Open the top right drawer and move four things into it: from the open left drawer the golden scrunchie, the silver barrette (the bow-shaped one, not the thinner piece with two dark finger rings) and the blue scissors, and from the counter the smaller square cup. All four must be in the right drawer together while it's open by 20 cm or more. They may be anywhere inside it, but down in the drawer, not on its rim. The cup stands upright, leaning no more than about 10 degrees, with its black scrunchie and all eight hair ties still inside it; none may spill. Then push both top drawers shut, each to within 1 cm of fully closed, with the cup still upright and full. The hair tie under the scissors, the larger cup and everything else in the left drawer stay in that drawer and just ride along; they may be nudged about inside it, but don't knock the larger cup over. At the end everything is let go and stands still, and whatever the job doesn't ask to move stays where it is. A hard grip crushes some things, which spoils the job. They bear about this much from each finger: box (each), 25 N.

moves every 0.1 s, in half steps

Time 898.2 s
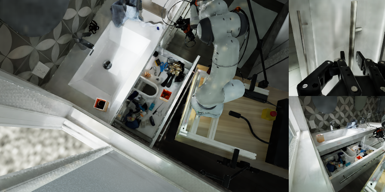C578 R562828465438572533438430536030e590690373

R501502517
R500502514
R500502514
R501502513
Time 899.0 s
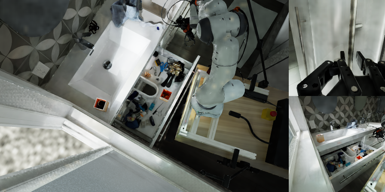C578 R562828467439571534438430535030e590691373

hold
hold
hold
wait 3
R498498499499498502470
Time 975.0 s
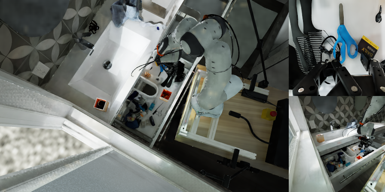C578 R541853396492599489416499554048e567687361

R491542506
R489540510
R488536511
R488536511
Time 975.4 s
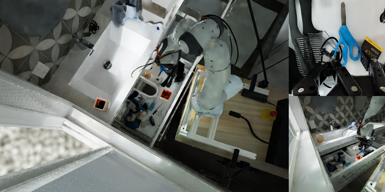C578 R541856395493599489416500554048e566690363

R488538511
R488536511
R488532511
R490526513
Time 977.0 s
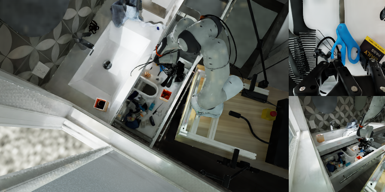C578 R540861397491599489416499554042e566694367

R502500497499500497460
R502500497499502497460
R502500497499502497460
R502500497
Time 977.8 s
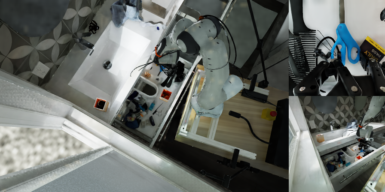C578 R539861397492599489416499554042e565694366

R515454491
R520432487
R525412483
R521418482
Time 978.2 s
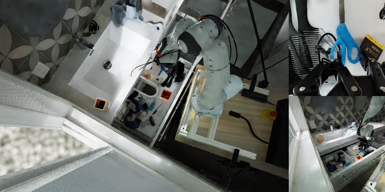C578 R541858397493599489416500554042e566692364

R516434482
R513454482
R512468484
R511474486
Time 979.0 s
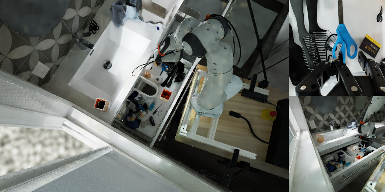C578 R543849395492599489416500554033e569684359

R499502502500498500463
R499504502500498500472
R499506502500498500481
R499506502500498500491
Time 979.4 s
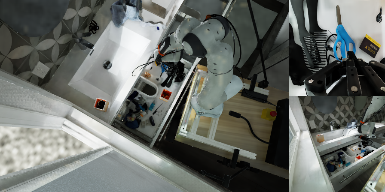C578 R543849395492599489416500554001e569684358

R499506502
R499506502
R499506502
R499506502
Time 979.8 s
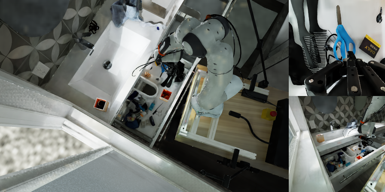C578 R543849395492599489416500554000e569684358

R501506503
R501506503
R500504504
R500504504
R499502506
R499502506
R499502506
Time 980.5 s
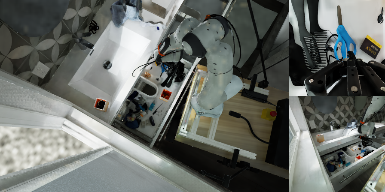C578 R543850395492599488416500554000e569684359

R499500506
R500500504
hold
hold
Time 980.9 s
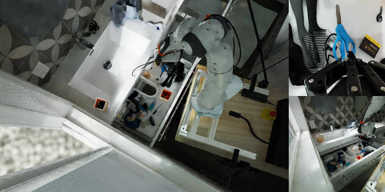C578 R543850395492599489416500554000e569684359

hold
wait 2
R496502483501488494540
R495502471503476488540
R493502455504468482536
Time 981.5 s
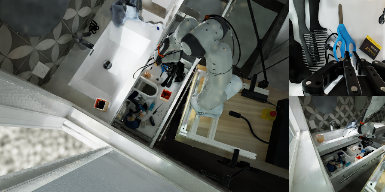C578 R543850395495599489412501547017e567684357

R491502443507464478527
R492498448504476482518
R496496453505478484510
R503494462505480484500
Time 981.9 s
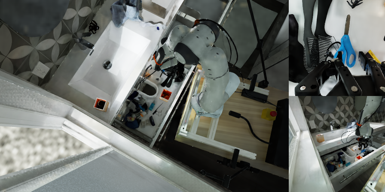C578 R540851388505600492406508532040e558685351

R507494467505482484500
R506494471503488488500
R505494470502490489500
R505494473502490489500
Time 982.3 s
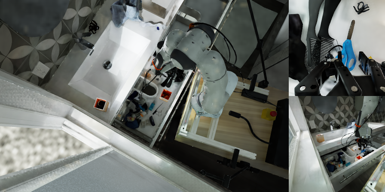C578 R539851385511599494404512523040e554685346

R507494474502490489500
R506494471503488488500
R505494470502490489500
R506494475503494492500
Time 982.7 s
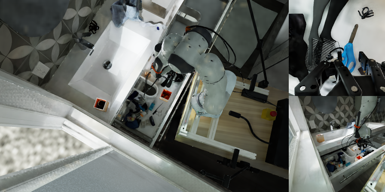C578 R539851383515599497403516516040e551685342

R507494481
R508494486
R508492491
R508492491
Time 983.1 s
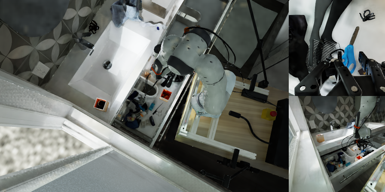C578 R540851382517599497403517515040e550685341

R505492492
R501494491
R500494493
R499494497
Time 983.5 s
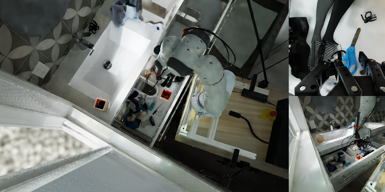C578 R540851381518598498403518516040e550685340

R498492499
R500492500
R498494499
R499496497
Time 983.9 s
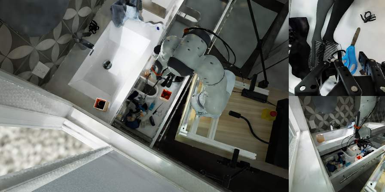C578 R540851381517598498403517517040e550685339

hold
hold
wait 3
R499518502
R499530502
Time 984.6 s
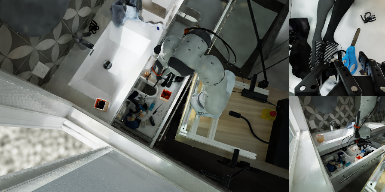C578 R540850380517598497403518517040e550684339

R499540502
R500546504
R496548510
R493546515
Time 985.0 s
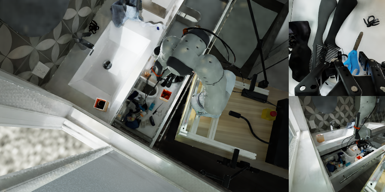C578 R541853379518598496403519516040e549686341

R490544515
R490544515
R490544515
R490542515
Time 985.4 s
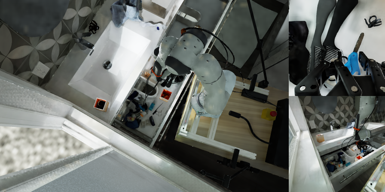C578 R541856379518598496403519516040e548689342

R490536515
R490532515
R489526514
R489524514
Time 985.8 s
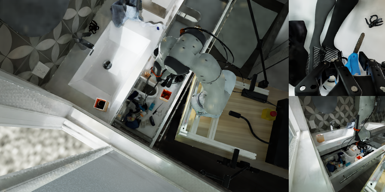C578 R541858379519598496403519516040e547690343

R490524513
R492524514
R494522510
R497516508
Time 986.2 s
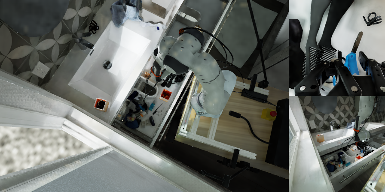C578 R540860380518598497403518517040e546692344

R497510505
hold
hold
hold
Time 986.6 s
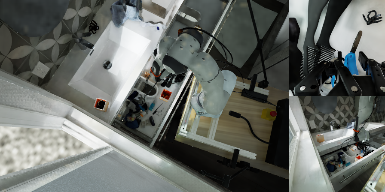C578 R540861381517598497403517517040e546693345

hold
hold
hold
R501498498498500499460
R501498498498500499460
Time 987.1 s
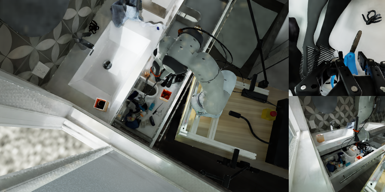C578 R540861381517598497403517516032e546693345

R504498498498500499463
R504498498498500499473
R504498498498500499475
R504498498498500499475
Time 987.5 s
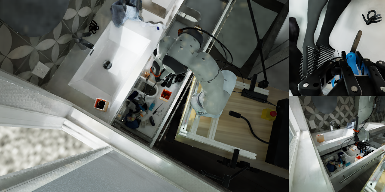C578 R540861381517598497403517516025e546693345

R504498498498500499475
R504498498
R504498498
R502498497
R502498497
R504474498
R505450496
R507430497
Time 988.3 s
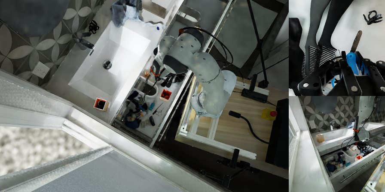C578 R541860381518598496403518516025e546692345

R505414496
R503428492
R500448488
R500468488
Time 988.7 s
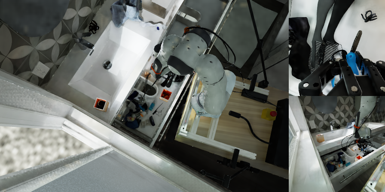C578 R541851381518598495403518517025e550685341

R503482492
R501488494
R498492499
R496496502
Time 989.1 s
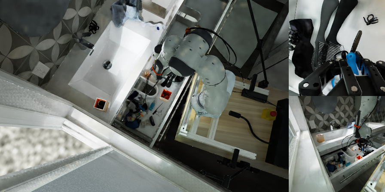C578 R541849380518598496403518515025e551683339

R497500505
R497502505
R499502506
R498502503
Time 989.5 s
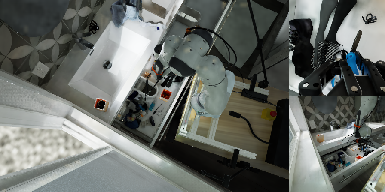C578 R541849380518598496403518516025e551683338

R499502502
R499504502
hold
hold
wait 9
